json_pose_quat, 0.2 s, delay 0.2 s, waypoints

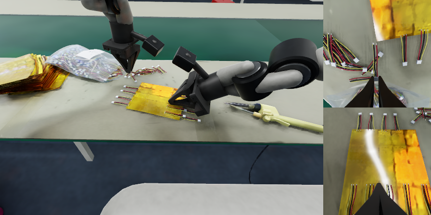R 366 27 14, 21 76 -62, 97 -26 0, 0. L 483 158 36, -1 0 -100, -91 42 1, 5. Base. Camera 62 59 302, 70 0 -72, 1 -100 1
{"right": {"position": [0.366, 0.027, 0.014], "rotation": [0.264, -0.713, -0.548, -0.349], "gripper": 0.000}, "left": {"position": [0.483, 0.158, 0.036], "rotation": [0.003, 0.539, -0.842, -0.002], "gripper": 0.005}, "base": [0.000, 0.000, 0.000]}

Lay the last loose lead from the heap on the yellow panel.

{"right": {"position": [0.366, 0.027, 0.015], "rotation": [0.262, -0.712, -0.550, -0.349]}, "left": {"position": [0.470, 0.165, 0.031], "rotation": [0.000, 0.558, -0.830, -0.001], "gripper": 0.000}, "base": [-0.001, 0.000, 0.001]}
